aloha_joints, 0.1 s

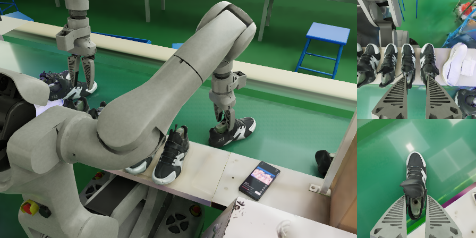R joints 39 -23 -160 -77 -161 -25 -43, 596 -279 53, 14 -9 -99, -56 -83 0, 57. L joints -50 26 157 -73 -31 -76 -64, 434 235 203, -22 0 -98, -1 100 0, 57. Camera -315 -463 833, 71 30 -64, 38 -92 0
[-0.876, 0.457, 2.732, -1.266, -0.543, -1.325, -1.122, 0.47, 0.684, -0.403, -2.800, -1.349, -2.812, -0.444, -0.742, 0.47]

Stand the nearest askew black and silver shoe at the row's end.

[-0.876, 0.457, 2.732, -1.266, -0.543, -1.325, -1.122, 0.49, 0.671, -0.394, -2.799, -1.342, -2.815, -0.433, -0.738, 0.43]
